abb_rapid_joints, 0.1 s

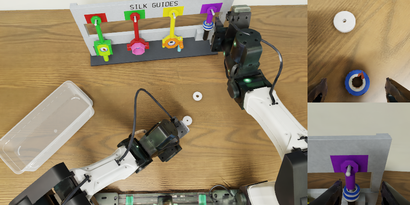R joints 11 91 61 18 8 1, 501 -180 273, 97 4 -24, 4 -100 0, 40. L joints -54 86 34 -2 1 1, 204 -25 47, 34 -47 -81, -81 -59 0, 57. Camera 43 39 904, 32 -1 -95, -2 -100 0
T_ROB_R: MoveAbsJ [11.1,91.4,60.7,17.7,8.3,0.5], vmax, fine, tool0;
T_ROB_R: g_MoveTo 39.8;
T_ROB_L: MoveAbsJ [-53.6,86.0,34.3,-1.5,1.2,0.7], vmax, fine, tool0;
T_ROB_L: g_MoveTo 56.8;

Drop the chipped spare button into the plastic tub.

T_ROB_R: MoveAbsJ [12.2,90.9,57.8,15.2,5.8,0.8], vmax, fine, tool0;
T_ROB_R: g_MoveTo 40.2;
T_ROB_L: MoveAbsJ [-54.2,87.2,34.0,-1.2,0.9,-0.2], vmax, fine, tool0;
T_ROB_L: g_MoveTo 57.6;
